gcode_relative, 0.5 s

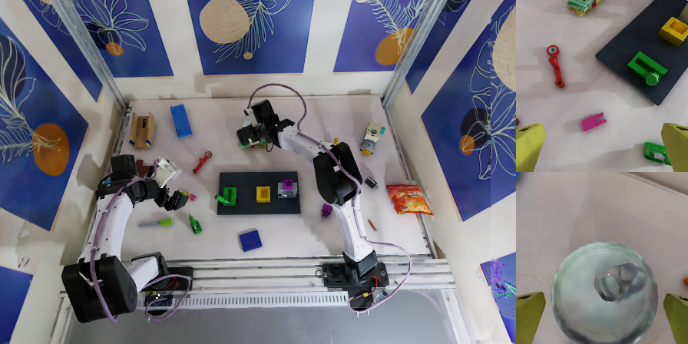R 518 5 97, 62 34 -71, 48 -88 0, 93. L 261 250 144, 47 -54 -69, -75 -66 0, 93. Camera -169 -15 949, 51 1 -86, -2 -100 -2

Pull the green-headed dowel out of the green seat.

T1 G91 G1 X7.0 Y2.1 Z-8.3
